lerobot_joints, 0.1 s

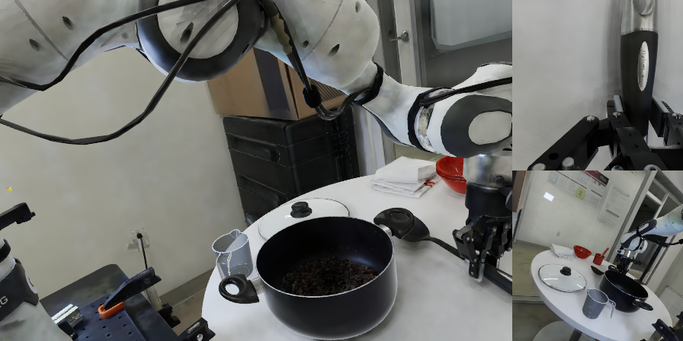R joints -22 73 -1 -60 1 124 -94, 649 -275 22, -16 5 -99, -94 31 17, 26. Camera 93 -501 469, 52 79 -32, 76 -60 -23
{"j1.pos": -22.1, "j2.pos": 72.8, "j3.pos": -1.0, "j4.pos": -59.9, "j5.pos": 0.7, "j6.pos": 123.7, "j7.pos": -94.2, "grip.pos": 30}

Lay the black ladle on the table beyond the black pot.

{"j1.pos": -22.4, "j2.pos": 73.7, "j3.pos": -0.6, "j4.pos": -59.2, "j5.pos": 1.1, "j6.pos": 124.6, "j7.pos": -94.4, "grip.pos": 0}
